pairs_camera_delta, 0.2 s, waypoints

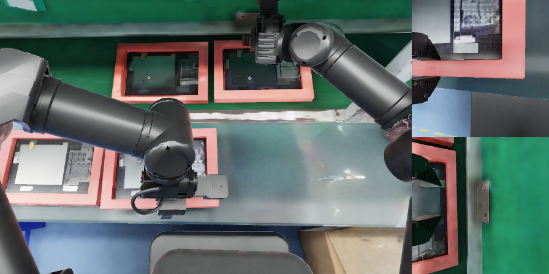R 155 -276 837, 4 -30 95, 100 0 -5, 45. L -104 167 745, -22 31 92, 2 95 -31, 24. Camera 852, -4 -31 -95

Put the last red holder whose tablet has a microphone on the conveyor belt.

R: position x=+0 y=+0 z=+0 grip=-1 | L: position x=+0 y=-3 z=-5 rotation rx=+0.3 ry=+0.2 rz=+0.1 grip=-9
